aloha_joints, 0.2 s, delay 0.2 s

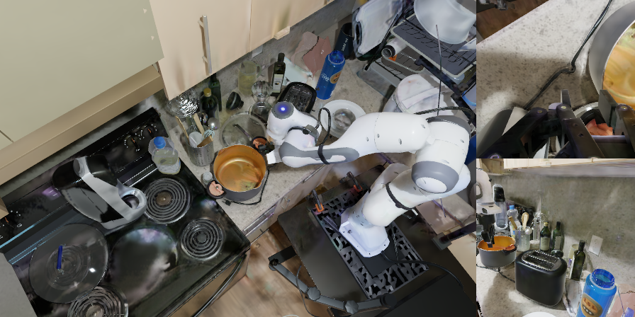R joints 25 -16 9 -144 -3 129 51, 368 232 147, 3 -5 -100, 30 95 -4, 35. Camera -120 665 1344, 40 -22 -89, -47 -88 1
[0.436, -0.273, 0.154, -2.519, -0.045, 2.254, 0.895, 0.40]

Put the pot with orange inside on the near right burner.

[0.453, -0.218, 0.168, -2.476, 0.018, 2.266, 0.956, 0.41]
